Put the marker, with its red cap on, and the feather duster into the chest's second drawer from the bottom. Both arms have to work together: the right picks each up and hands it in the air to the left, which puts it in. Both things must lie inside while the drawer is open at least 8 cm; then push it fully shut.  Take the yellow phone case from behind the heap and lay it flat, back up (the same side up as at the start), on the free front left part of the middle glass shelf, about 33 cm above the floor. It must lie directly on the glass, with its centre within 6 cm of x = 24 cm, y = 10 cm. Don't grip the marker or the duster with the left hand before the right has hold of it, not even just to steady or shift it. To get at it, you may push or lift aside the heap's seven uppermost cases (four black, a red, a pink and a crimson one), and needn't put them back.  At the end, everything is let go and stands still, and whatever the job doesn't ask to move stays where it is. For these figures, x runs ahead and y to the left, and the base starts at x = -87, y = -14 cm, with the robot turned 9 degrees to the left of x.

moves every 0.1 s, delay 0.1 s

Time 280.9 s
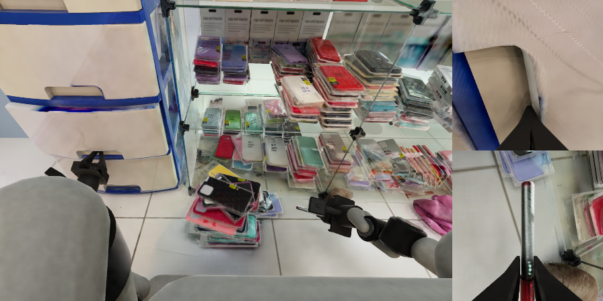C545 R570654338474580554527452583012e609577237 L403618374501472596514405472000e456603266

R445466528522493499490 L499478464507500499500
R445465527523493499490 L499478462507500500500
R445461526523493499490 L498478461507500500500
R447459525524493499490e482517516 L499478461507500500500
R450455523525492499490e484513517 L499479461507500501500
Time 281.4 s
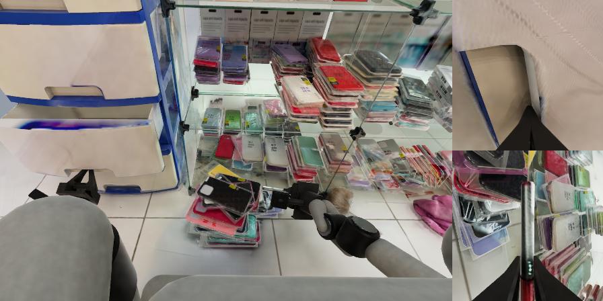C545 R543639351468557576515424563012e600587240 L403618355501472596512405472000e462607254

R453455520525492499490 L499479461507500501500
R456451515525492498490 L498478467507500501500
R456449510525491498490 L498478473508500500500
R463445504525491498490 L498479479508500500500
R468444500524492499490 L498478480508499501500
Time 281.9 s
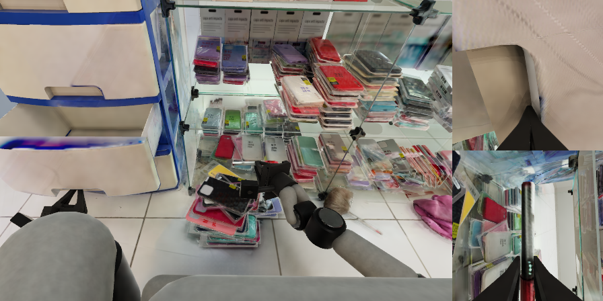C545 R520615358457523587503404527012e593592247 L403618339501472596511405472000e466609245

R475451496520493499490 L497478488507499501500
R480456494516494500490e502495510 L497478495507500501500
R491475496509497500490e504495508 L497484499507500501500
R497490498504499500490 L497490499507500501500
R502500501 L497496499507500501500
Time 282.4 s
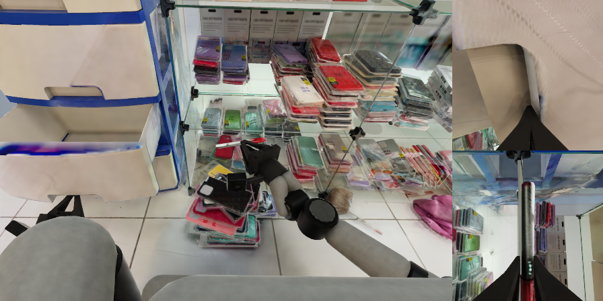C545 R510597357448501586500400502012e593591252 L403618335501471596511405471000e467609242

L497501499505500501500
L497507499503499501500
L497512499
L499510499
L499506499
